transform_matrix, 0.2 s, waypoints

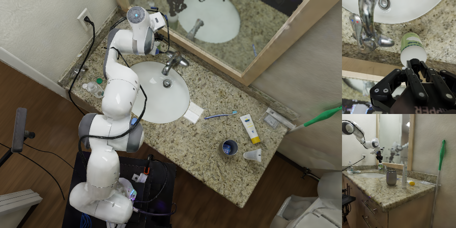R 811 -74 154, 27 -7 -96, 24 97 0, 27. Camera 211 -250 1241, 19 3 -98, 14 -99 0
matrix: -0.931 0.240 0.275 0.811 0.230 0.971 -0.070 -0.074 -0.284 -0.002 -0.959 0.154; gripper: 0.027

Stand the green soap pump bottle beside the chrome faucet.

matrix: -0.930 0.240 0.280 0.814 0.230 0.971 -0.070 -0.073 -0.288 -0.001 -0.958 0.150; gripper: 0.000
